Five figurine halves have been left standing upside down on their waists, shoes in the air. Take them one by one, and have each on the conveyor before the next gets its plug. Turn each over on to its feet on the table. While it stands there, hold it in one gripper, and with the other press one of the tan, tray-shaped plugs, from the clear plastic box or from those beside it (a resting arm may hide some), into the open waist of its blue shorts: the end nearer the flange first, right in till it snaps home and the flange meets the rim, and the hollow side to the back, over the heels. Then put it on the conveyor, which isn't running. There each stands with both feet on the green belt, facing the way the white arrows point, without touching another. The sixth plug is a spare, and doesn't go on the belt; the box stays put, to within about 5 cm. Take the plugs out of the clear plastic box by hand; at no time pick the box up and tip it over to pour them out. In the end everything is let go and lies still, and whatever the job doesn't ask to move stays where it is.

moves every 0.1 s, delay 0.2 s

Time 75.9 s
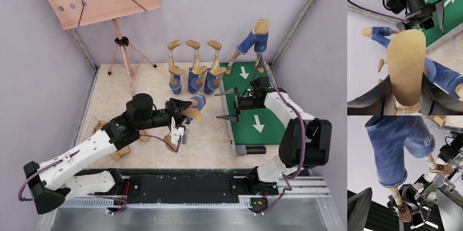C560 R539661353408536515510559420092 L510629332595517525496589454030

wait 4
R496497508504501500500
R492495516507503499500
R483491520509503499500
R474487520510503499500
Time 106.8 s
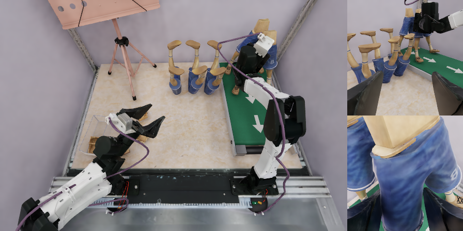C560 R596650417567509574573512432057 L478634334564461566571498430069

R493452508523499509490
R493452508523499509490
R493452507522499508490
R494454505520499507490
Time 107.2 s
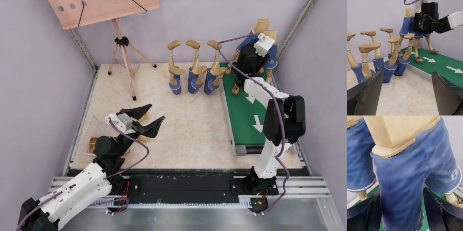C560 R596650418567508574572513432057 L478634334564461566571498430069

R495463502516499505490
R496475499511499503490
R498485497506499501490
R500489496503500500490
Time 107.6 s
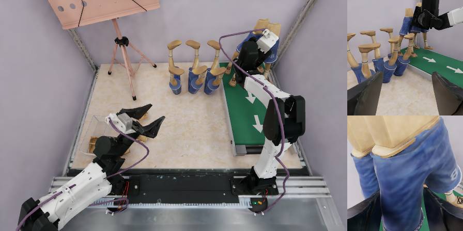C560 R595642420567502574571527435057 L478634334564461566571498430069

R501492496
R501494496
R501496496
R501499497
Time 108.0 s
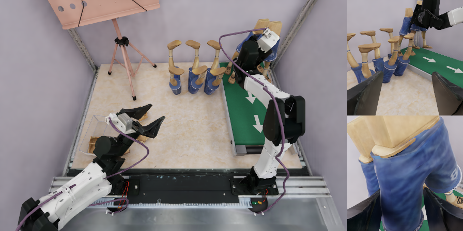C560 R594639421566499575571531437057 L478634334564461566571498430069

R501503499
R501506500
R500508501
R500508500
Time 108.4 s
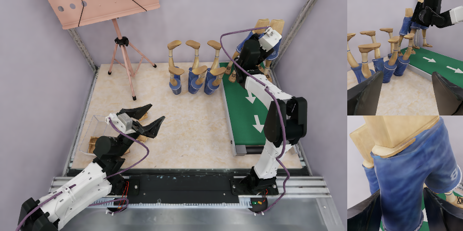C560 R594637420567498575571532437057 L478634334564461566571498430069

R500508500
R500507500
R500507500
R500507501
R500506501
R500505501
R500505501
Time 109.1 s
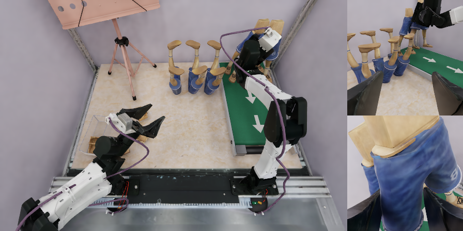C560 R594637420567498575571531437057 L478634334564461566571498430069

R499498502505499499490
R498491504511498499490
R497500505512498497490
R495508506512497496490
R495523508508496495490
R494537509502496495490
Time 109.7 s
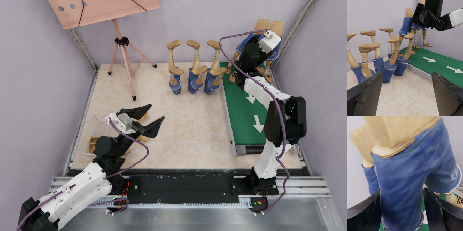C560 R594637419567495574572533438057 L478634334564461566571498430069

R493536510500496496490
R494528508500496498490
R495515507501496499490
R495508506502496499490
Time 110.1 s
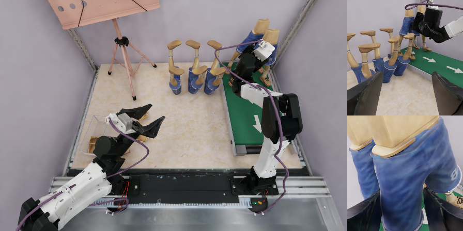C560 R594648419566490574573531439057 L478634334564461566571498430069

R495505507502496499490
R495506507501496499490
R495507507500496499490
R495508507500496499490
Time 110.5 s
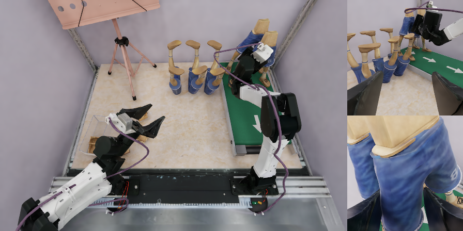C560 R594649419566489574573531440057 L478634334564461566571498430069

R495508507500496499490
R495508507500497500490
R496508506499497500490
R497505504
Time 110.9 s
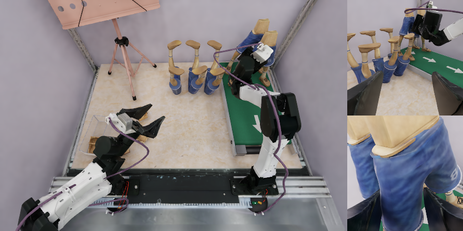C560 R594649420565489575574531441057 L478634334564461566571498430069

R498503503
R498503502
R499503502
R499503502
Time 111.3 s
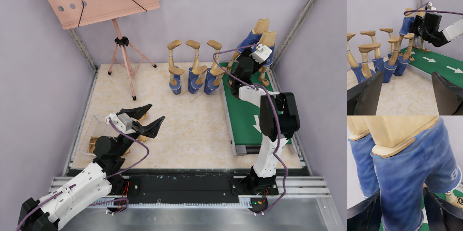C560 R593650421564488576575531442057 L478634334564461566571498430069

R499503502
R499503501
R499502501
R499503501
R499502501
R499502501
R499502501
R499502501
R499502501
R499502501
R499502501
R499502501
R499502501
R499502501
R505500498500502500524 L503494502503501500495
R512498496500504500524 L507488504506502500495
